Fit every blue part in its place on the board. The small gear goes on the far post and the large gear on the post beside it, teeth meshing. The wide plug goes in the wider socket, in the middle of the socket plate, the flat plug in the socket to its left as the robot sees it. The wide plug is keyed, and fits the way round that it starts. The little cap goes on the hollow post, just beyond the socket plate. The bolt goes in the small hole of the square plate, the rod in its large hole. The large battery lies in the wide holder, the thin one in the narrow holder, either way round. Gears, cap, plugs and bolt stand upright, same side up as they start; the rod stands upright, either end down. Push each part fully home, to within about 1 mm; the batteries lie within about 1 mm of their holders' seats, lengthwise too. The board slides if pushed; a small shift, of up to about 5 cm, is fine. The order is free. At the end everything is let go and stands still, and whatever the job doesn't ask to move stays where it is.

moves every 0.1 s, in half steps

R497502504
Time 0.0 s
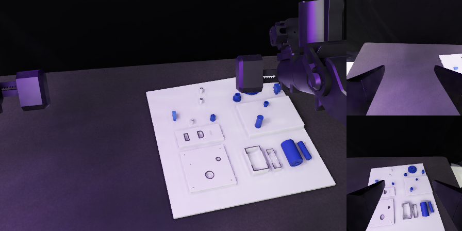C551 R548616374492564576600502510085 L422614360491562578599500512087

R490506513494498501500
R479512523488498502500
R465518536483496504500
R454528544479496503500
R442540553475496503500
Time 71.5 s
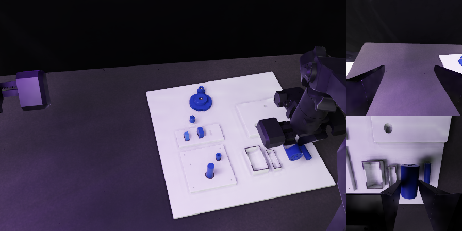C551 R568669364498600508598501520027 L422614360491563577599500512087

R486480498
R488482498
R496492499
hold
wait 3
R476504499500498500490
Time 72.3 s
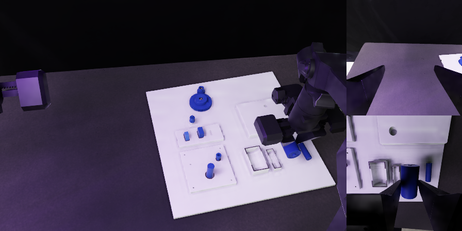C551 R565666364498600508598501520027 L422614360491563577599500512087

R424512492500496500490
R386520480500496500490
R402518478502496502490
R455508488
R494502497
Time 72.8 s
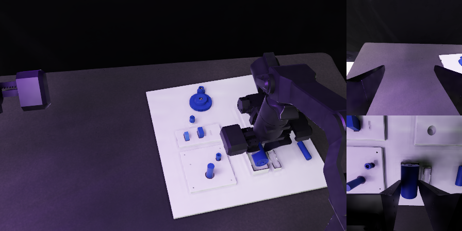C551 R547669361497600509597501523027 L422614360491563577599500512087

hold
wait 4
R500502500500502498490
R500506500
R500508500
R500508500
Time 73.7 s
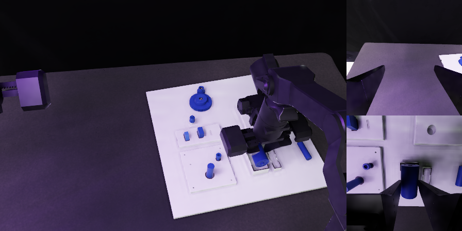C551 R547670361498600509597500523027 L422614360491563577599500512087

R500508500
R500508500
R500508500
R500508500
R500508502
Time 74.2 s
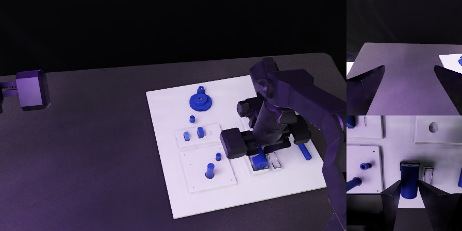C551 R548672360498600509597500523027 L422614360491563577599500512087

R500508502
R500510500
R500510500
R500508502
R500508500
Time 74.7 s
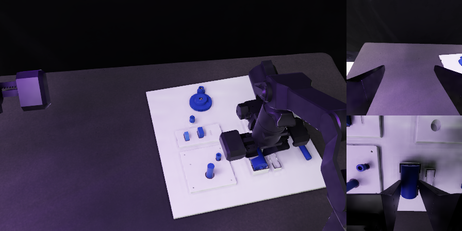C551 R548674361498600509597500523027 L422614360491563577599500512087

R500508500
R500510500
R500510500
R500506500
hold
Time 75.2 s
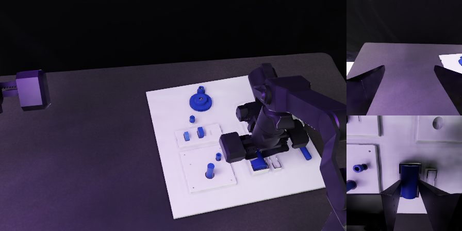C551 R548676361498600509597500523027 L422614360491563577599500512087

hold
hold
R500500500500500500515
R500500500500500500515
R500500500500500500515
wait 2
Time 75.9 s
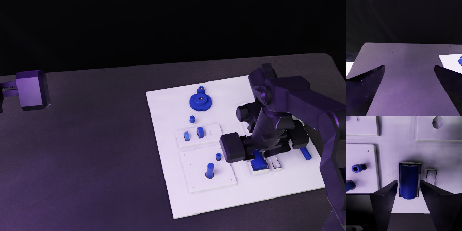C551 R548676361498600509597499523040 L422614360491563577599500512087

hold
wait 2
R500488500
R500476500
R500478500
R502478500
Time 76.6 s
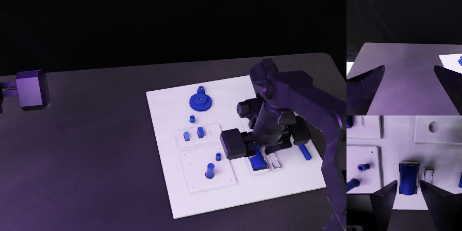C551 R548673361498600509597499523040 L422614360491563577599500512087

R506474501
R506468501
R504476499
R508478499500500500488
R514478502500500500488
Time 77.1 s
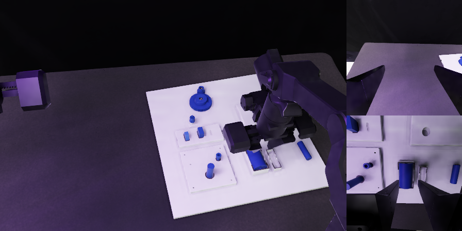C551 R549667361498600509598500522027 L422614360491563577599500512087

R514480504500500500495
R508490503500500500507
hold
hold
hold
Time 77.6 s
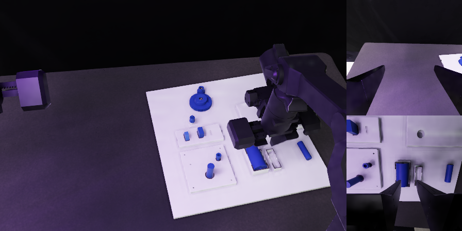C551 R551665362498600509598500522027 L422614360491563577599500512087

hold
R515506506
R554518522498498500500
R600534534498496500500
R629544534500494498500
R628544522500494498500
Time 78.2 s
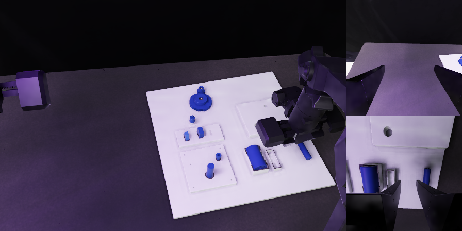C551 R568671367498600508597500524027 L422614360491563577599500512087

R590530508
R538512501
R506502501
hold
hold
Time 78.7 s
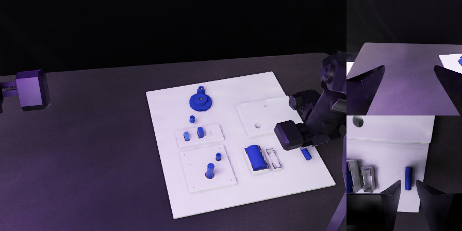C551 R579675368498600507596500526027 L422614360491563577599500512087

hold
R500508502
R500516502
R500512502
R500510500
R500512500
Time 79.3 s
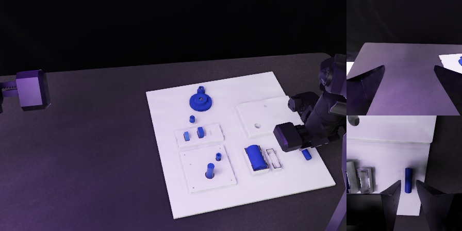C551 R579677368498600508597500526027 L422614360491563577599500512087

R500512500
R500510500
R500504500500500500474
R500502498500500500474
R500500500500500500486
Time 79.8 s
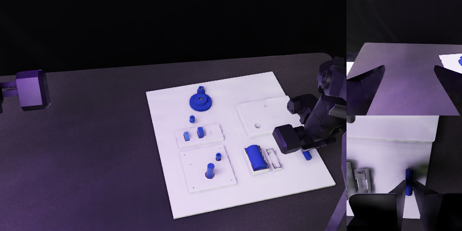C551 R579679368498600508597500526010 L422614360491563577599500512087

R500500500500500500491
R500500500500500500491
R500500500500500500491
R498488500
R496476497
R498480500
R494482499
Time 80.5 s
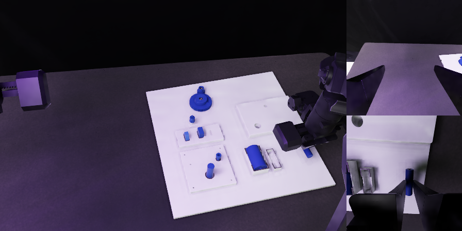C551 R578676368498600508597500526010 L422614360491563577599500512087

R488480496
R488482496
R494492499
hold
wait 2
R477498495
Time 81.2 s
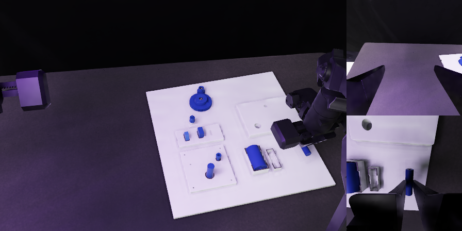C551 R576673367498600508596500526010 L422614360491563577599500512087

R424500481500504500491
R385502468500508502491
R403502468500506502491
R456500482
R491500495
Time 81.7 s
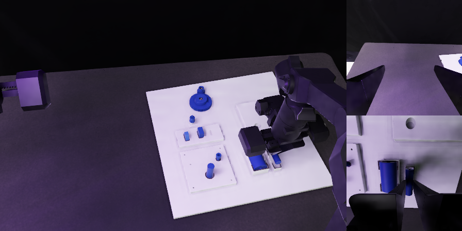C551 R558673362498600508597501523010 L422614360491563577599500512087

hold
hold
hold
R502504500
R502508500500502500491
R502510500
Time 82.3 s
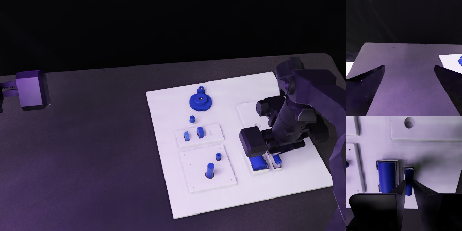C551 R558674362498600508597500522010 L422614360491563577599500512087

R500510500
R500510500
R500508500
R500504500
R500506500
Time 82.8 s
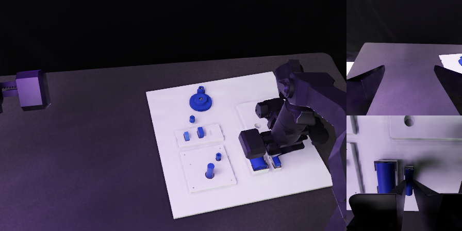C551 R558675362498600508598500522010 L422614360491563577599500512087

R500508500
R500508500
R500508500
R500508500
R500508500
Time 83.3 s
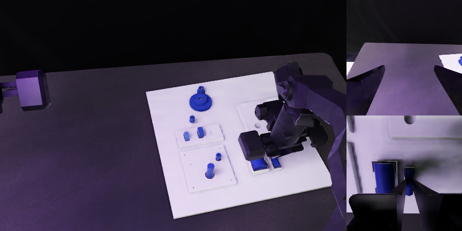C551 R558677362498600508598500522010 L422614360491563577599500512087

R500508500
R500504500
hold
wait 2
R500500500500502500515
R500500500500502500515
